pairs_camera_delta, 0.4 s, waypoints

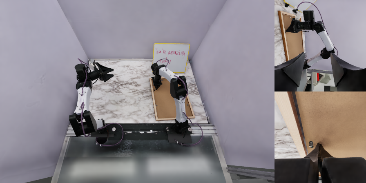R 179 -31 1094, -2 47 88, 99 -8 6, 0. L -183 -136 803, 78 -47 41, 14 -50 -85, 59. Camera 959, 1 -49 -87

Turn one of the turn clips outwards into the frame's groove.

R: position x=-7 y=-1 z=-2 rotation rx=+0.2 ry=+3.5 rz=+6.4 | L: position x=+0 y=+0 z=+0 rotation rx=-0.1 ry=+0.1 rz=+0.0 grip=+1
